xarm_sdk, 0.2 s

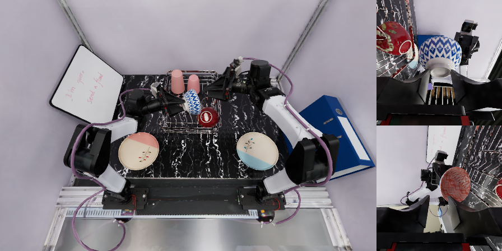R 355 -65 321, 35 91 -21, 16 -28 -95, 46. L 344 50 246, 37 -93 -4, 4 -3 100, 50. Camera -121 11 854, 51 1 -86, 0 -100 -1
right.set_servo_cartesian([355.5, -65.1, 320.9, -102.7, -14.1, -17.6])
right.set_gripper_position(445)
left.set_servo_cartesian([344.4, 50.2, 245.9, 92.6, 1.6, 22.1])
left.set_gripper_position(487)

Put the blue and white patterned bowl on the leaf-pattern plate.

right.set_servo_cartesian([369.3, -63.5, 306.2, -101.5, -10.7, -20.2])
right.set_gripper_position(452)
left.set_servo_cartesian([334.3, 50.6, 257.3, 89.7, -0.6, 18.5])
left.set_gripper_position(89)
